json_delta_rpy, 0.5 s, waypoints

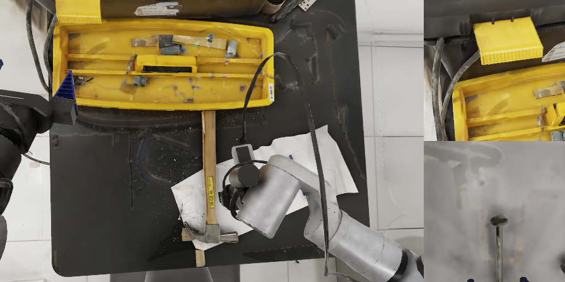R 224 -164 19, -3 0 -100, 17 -99 0, 30. L 444 214 286, 82 -13 -56, -14 -99 2, 103. Camera 302 4 847, 6 -11 -99, 0 -99 11

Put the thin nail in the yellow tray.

{"right": {"position": {"x": 0.6, "y": -1.6, "z": -5.6}, "rotation": {"roll": 0.1, "pitch": 0.1, "yaw": -0.1}}}
